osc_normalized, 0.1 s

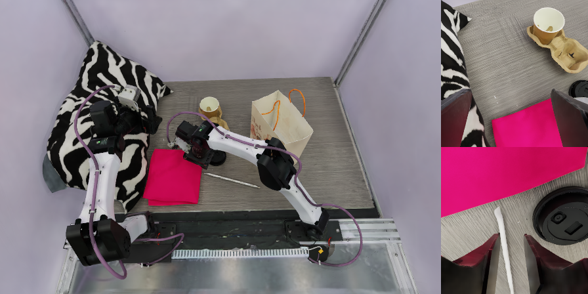R 262 95 65, 11 21 -97, 93 -37 3, 26. L 357 280 275, 86 -38 -34, -39 -92 4, 86. Camera -170 9 952, 50 2 -87, -1 -100 -3

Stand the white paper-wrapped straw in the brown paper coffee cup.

[-0.008, 0.004, 0.002, -0.019, 0.017, 0.012, 0.41, -0.021, 0.019, 0.024, 0.009, 0.012, 0.020, -1.00]
